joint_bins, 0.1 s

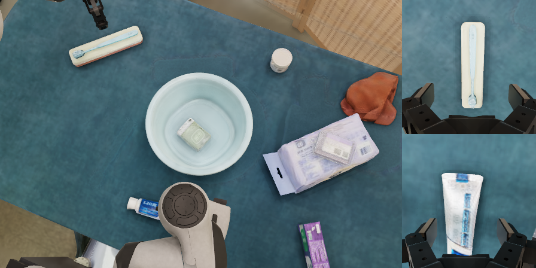R joints 26 1 14 -161 8 164 67, 290 -9 64, -1 5 -100, -98 -18 0, 68. L joints 13 27 -4 -99 3 126 7, 657 361 173, 0 1 -100, -70 -71 -1, 85. Camera 234 -77 1030, 26 11 -96, 38 -93 0

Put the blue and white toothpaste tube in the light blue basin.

130 129 128 131 126 125 133 205 128 128 128 128 128 128 128 255
